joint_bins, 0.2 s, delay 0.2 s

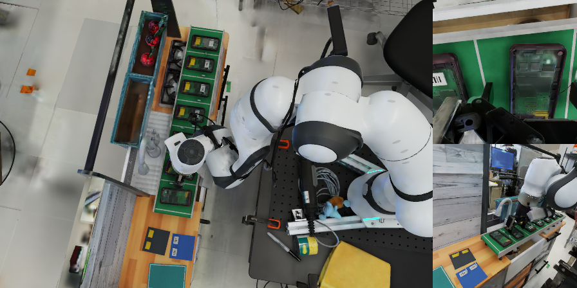R joints -16 50 12 -111 -46 167 40, 614 12 84, 16 -2 -99, 7 100 -1, 87. Camera 455 201 1291, 5 -24 -97, -98 -19 0

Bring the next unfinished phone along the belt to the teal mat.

127 128 129 128 130 128 126 191
